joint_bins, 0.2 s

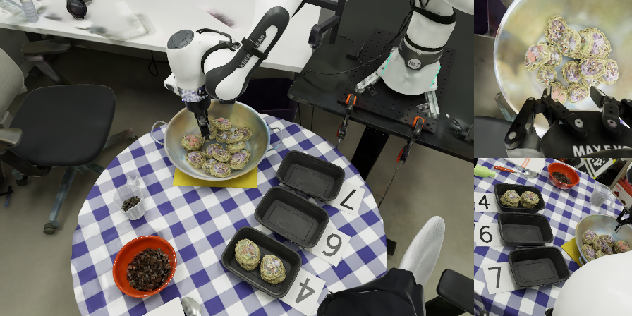R joints -40 53 -10 -90 10 136 -3, 430 -499 115, -9 7 -99, 77 64 -3, 75. Camera 1042 -60 958, -53 -28 -80, -47 88 0

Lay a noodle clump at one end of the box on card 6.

123 130 129 131 126 127 119 219
